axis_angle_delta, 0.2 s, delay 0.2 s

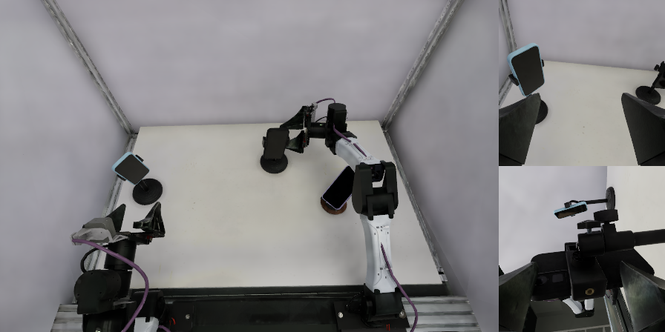R 547 -91 181, 20 97 -10, -7 -9 -99, 91. L 210 305 316, 98 0 19, -3 -99 14, 91. Camera -81 20 904, 57 2 -82, -1 -100 -2

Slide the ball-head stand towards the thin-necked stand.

right position: -0.5 0.0 -0.3; rotation: 0.29 0.21 0.93 1.8; gripper: 1.3
left position: 0.0 0.0 0.0
